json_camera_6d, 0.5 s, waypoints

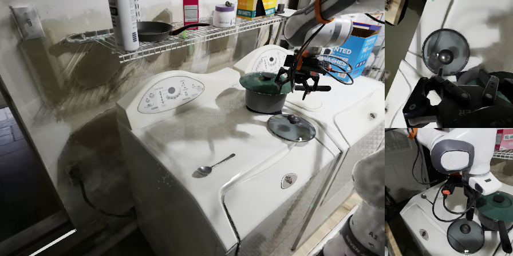R 388 -124 925, -6 81 59, -91 -28 30, 87. Camera 567, 1 -81 -58
{"arm": {"position": [0.388, -0.124, 0.925], "rotation": [-0.404, 0.519, -0.753, -0.913, -0.282, 0.295], "gripper": 0.087}}

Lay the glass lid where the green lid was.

{"arm": {"position": [0.407, -0.072, 0.927], "rotation": [-0.308, 0.558, -0.770, -0.950, -0.220, 0.220], "gripper": 0.088}}
